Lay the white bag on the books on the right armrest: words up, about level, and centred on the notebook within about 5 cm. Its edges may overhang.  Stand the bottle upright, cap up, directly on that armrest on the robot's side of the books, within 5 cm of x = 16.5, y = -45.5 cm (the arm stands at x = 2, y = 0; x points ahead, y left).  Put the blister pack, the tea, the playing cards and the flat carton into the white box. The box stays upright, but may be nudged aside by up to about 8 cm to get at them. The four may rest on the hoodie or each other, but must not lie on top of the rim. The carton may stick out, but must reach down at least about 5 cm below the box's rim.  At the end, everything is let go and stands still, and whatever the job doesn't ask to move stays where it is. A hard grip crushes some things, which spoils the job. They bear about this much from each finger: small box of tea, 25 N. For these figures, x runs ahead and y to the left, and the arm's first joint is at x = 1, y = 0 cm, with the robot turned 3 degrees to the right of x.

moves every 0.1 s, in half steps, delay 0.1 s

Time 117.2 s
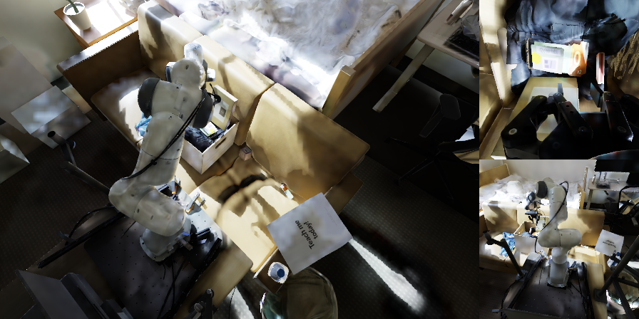C563 R448764467496600494424501565049e453640366

R622522328503502501511e552422402
R619516332503502501506e546430403
R621512335504500500512
R622512340503500498507
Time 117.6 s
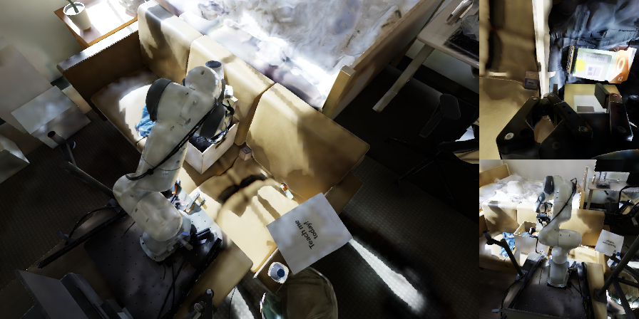C563 R469769445494600494424500566062e462633355

R622516344505500497512
R623520349504502495507
R619552377512506493511
R614580403517510489505
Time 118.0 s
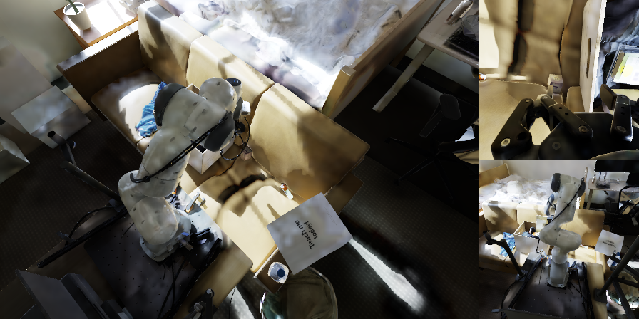C563 R489774425494600494425499566076e470630346

R585618459525516487500
R559648508529520487500
R534670547531524485500
R524682572531526485500
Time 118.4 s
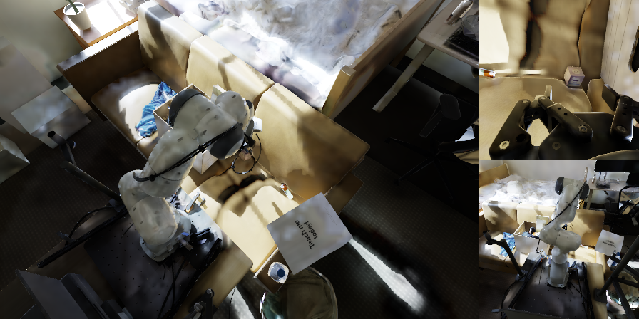C563 R504793418501600507430496571080e476640348

R517676581523520488500
R517668581518516491500
R519642573513512494500
R523620563508510495500
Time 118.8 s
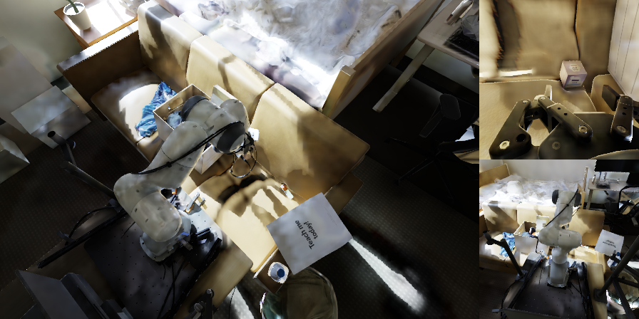C563 R504815426505599515434493575080e477658360

R525588548507508496500
R523564537507508496500
R519536523505508497500
R516516514505508497500
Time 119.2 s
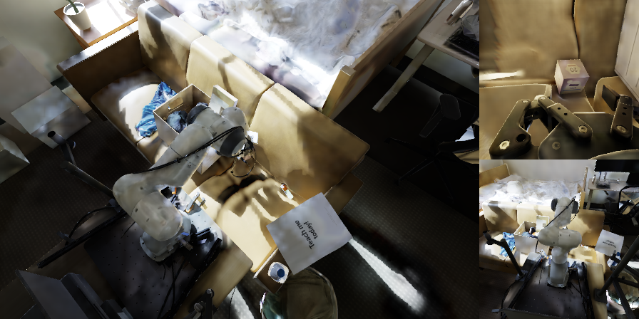C563 R505829433506598516434492575080e477673365

R514502508503508498500
R509496504503508498500
R508494502503508498500
R506496499502508499500
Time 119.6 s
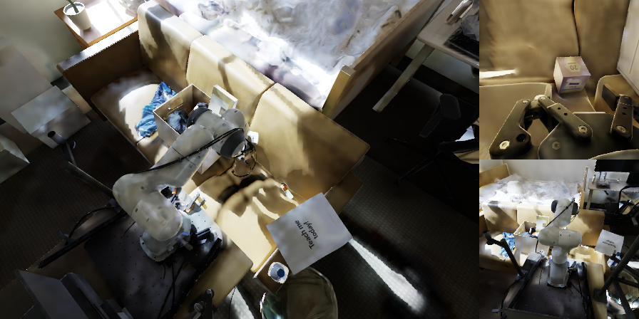C563 R507831434507598517434492575080e477676366

R503496498503506501500
R502496499
R502496499
R501498497
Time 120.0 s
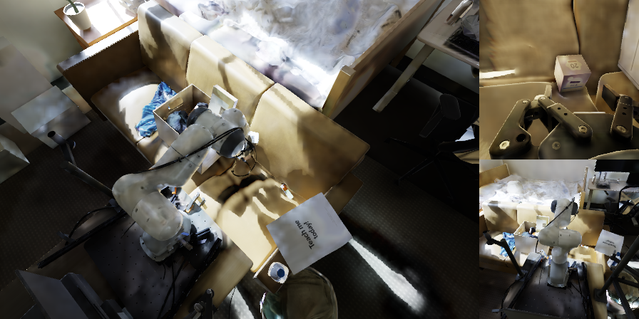C563 R507831435508598518436491577080e477676366

R498498497
R497498495
R497498495
R497498495
R498498497
hold
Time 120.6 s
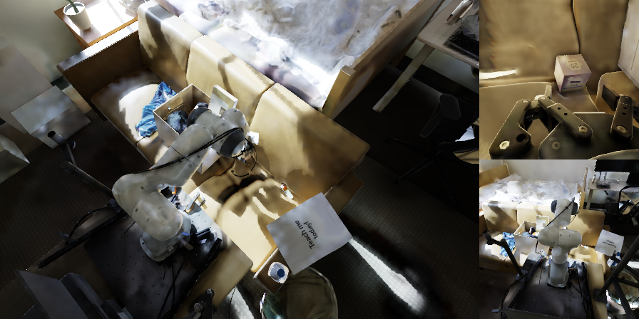C563 R507831434508598518437491577080e477676366

hold
hold
R498496501
R498496501
R498496501
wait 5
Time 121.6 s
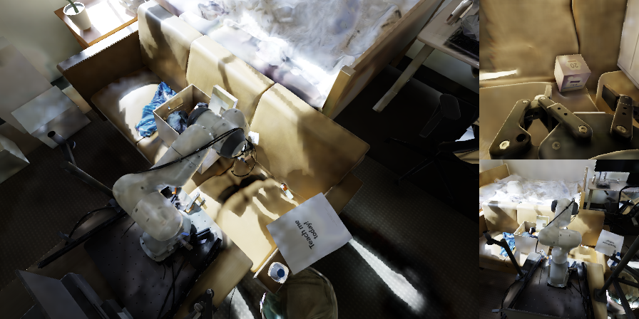C563 R507830434508598518437490577080e477676366

hold
R499518503495500496500
R499534506493500493500
R497552511489500490500
R501568516488502489500
R507576522491504489500
R512578523493506488500
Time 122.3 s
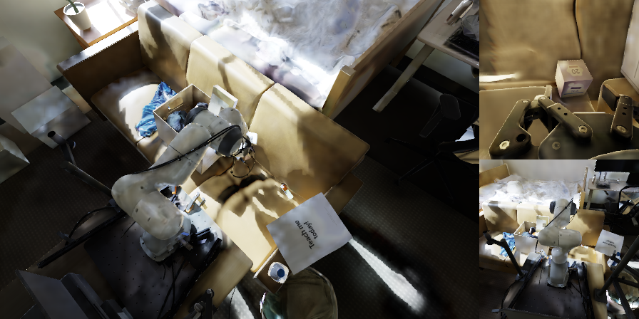C563 R505834434509599514435495576080e475678368

R518576522494506490500
R522572520496506490500
R523566521497504492500
R522560520497504492500
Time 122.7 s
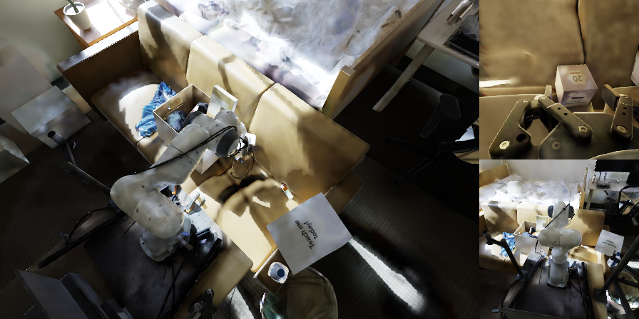C563 R506843435512599511436499577080e472687370

R518548517497504492500
R515536517499504494500
R512526516499504494477
R511520514499504494477
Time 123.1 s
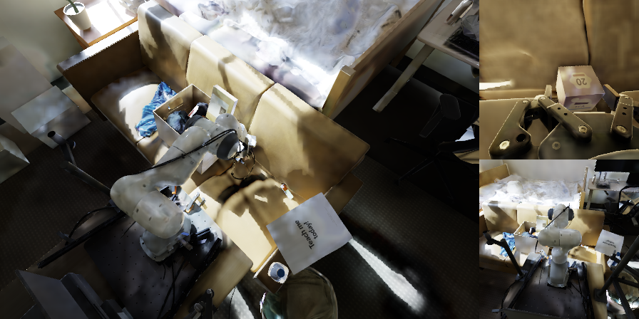C563 R507847435513599510436500577077e471692370

R507516512500504496480
R506516510500504496491
R505516508
R504514507
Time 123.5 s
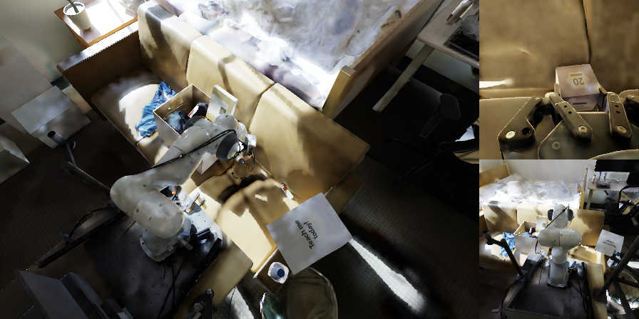C563 R508847436514599510437501577057e471693370

R501510506
R500504504
R498500504
R498496504
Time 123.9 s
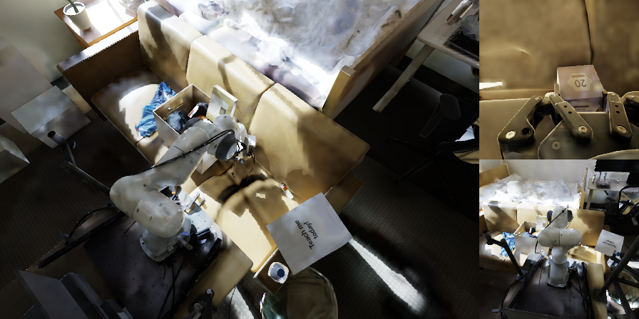C563 R509849437515598509438502578057e469695371

R497496502
R496492500
R494488499
R493484497
R492480495
R494480494
R494480494
R494480494500498500494
R494482494500498500494
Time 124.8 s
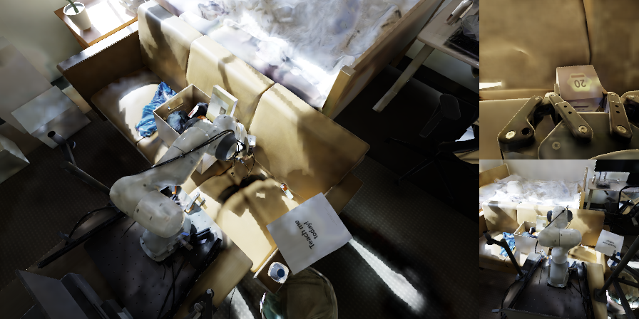C563 R508849437515598509438502578056e469695371

R494482494500498500495
R492484495
R494486494
R496490493
